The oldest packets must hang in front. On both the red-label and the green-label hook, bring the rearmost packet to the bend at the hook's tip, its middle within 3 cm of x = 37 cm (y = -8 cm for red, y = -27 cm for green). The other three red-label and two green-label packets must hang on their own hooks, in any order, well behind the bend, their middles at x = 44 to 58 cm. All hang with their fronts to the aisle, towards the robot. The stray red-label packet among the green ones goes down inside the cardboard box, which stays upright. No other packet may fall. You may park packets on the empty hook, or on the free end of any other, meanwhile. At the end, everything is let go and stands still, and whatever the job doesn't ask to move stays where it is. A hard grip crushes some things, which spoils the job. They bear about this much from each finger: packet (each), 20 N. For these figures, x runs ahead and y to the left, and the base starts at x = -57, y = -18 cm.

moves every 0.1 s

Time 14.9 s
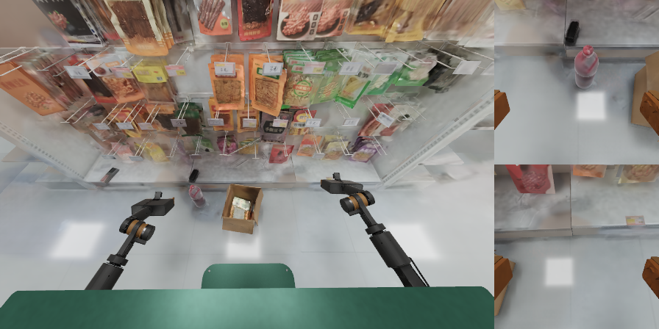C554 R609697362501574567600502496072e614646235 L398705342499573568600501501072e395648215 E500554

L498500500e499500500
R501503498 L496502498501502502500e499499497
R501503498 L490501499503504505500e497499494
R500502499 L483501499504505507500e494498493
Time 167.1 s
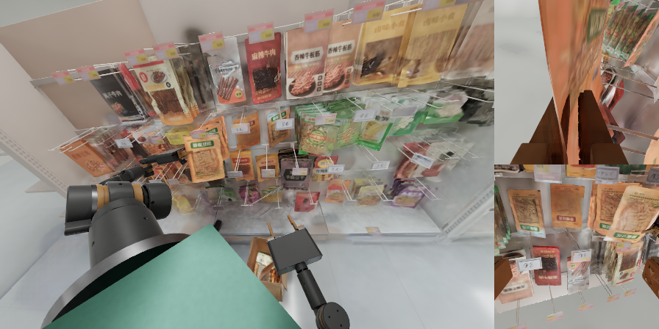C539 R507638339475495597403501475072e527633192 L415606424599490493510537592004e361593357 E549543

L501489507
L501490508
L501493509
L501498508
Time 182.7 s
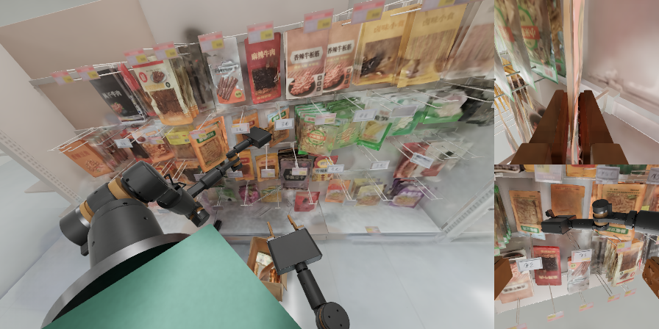C539 R507638339474495597403501474072e527633192 L518610465580491559440500580004e416627359 E549543

L495497487501506500500
L496499491500504500500
L497500490500505501500
L498499487500507501500
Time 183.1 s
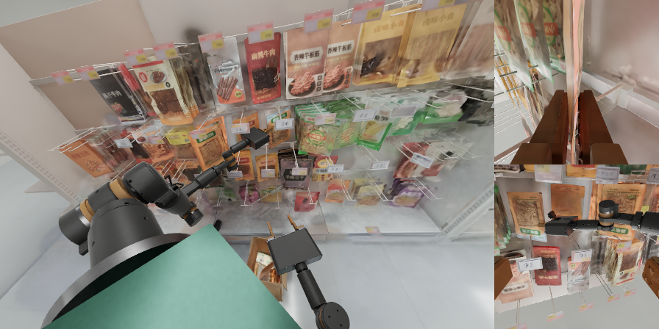C539 R507638339474495597403501474072e527633192 L516609460585491552448500585004e410626360 E549543

L498499486500507500500
L497499487500506500500
L497499488500506500500
L498499487499506500500
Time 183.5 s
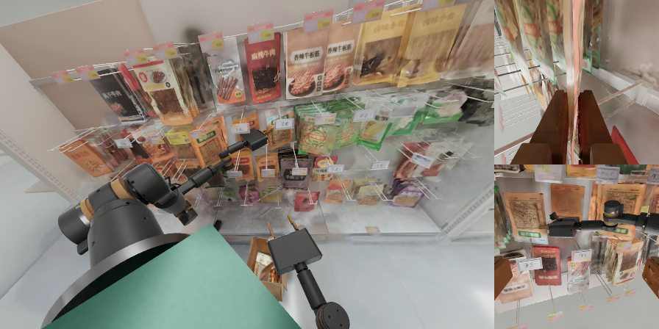C539 R507638339474495597403501474072e527633192 L516608454590491543457500590004e405623361 E549543

L498499487497506501500
L498499486497506501500
L498499486497506501500
L498500491498503500500
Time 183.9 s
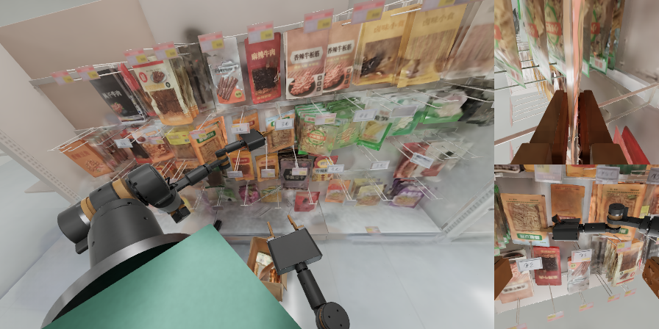C539 R507638339474495597403501474072e527633192 L515607449593493536464504593004e399620363 E549543

L498499491497503500500
L499498487494505500500
L498499487493505501500
L498500490495503501500
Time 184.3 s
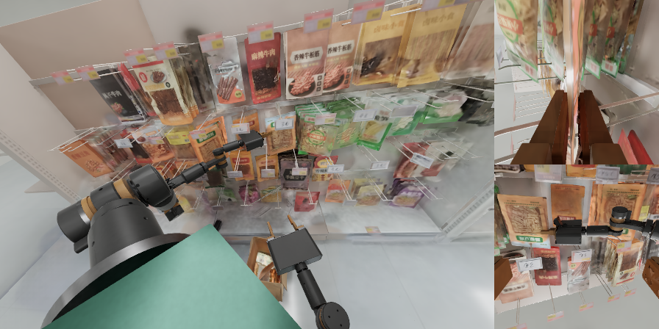C539 R507638339474495597403501474072e527633192 L514606444595496531470512595004e394616364 E549543

L499499489495503500500
L499498487493504500500
L498498486493504500500
L499499489495503500500
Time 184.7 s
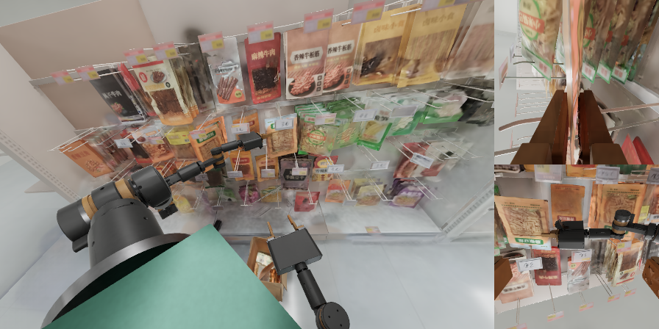C539 R507638339475495597403501475072e527633192 L514606439596498526475521594004e390613365 E549543

L499498489495501501500
L499497487494500501500
L499498486494500501500
L499499487494500501500
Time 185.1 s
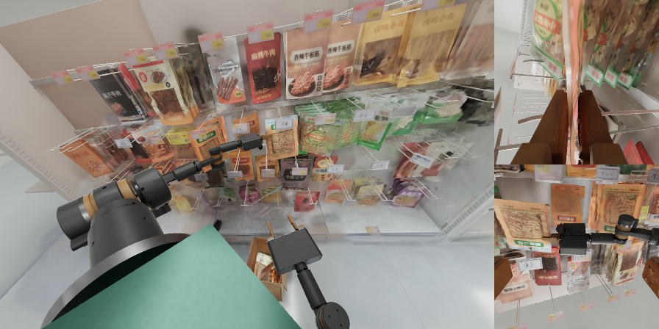C539 R507638339475495597403501475072e527633192 L514604433597502525475530592004e385610365 E549543

L499499486496500500500
L499499485
L499499486499501500500
L499499486498501501500
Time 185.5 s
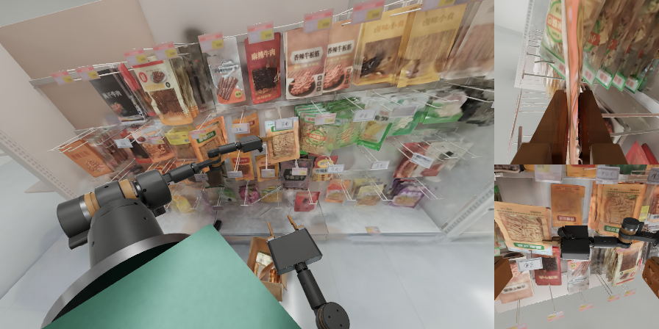C539 R507638339475495597403501475072e527633192 L513604427597502525476534591004e381609363 E549543

L499500486
L499500489499500500500
L499497490499501499500
L499494488500502499500
